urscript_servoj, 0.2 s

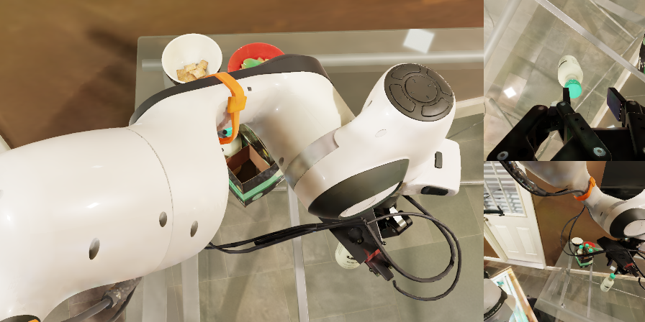R joints -19 12 -14 -115 5 128 -7, 505 -311 213, 0 1 -100, 46 89 0, 48. Camera 146 -296 1076, 38 18 -91, 43 -90 0
servoj([-0.3229, 0.2140, -0.2455, -2.0057, 0.0856, 2.2340, -0.1269])
rq_move(115)

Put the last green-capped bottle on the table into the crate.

servoj([-0.3372, 0.2555, -0.2490, -1.9653, 0.0973, 2.2340, -0.1484])
rq_move(114)
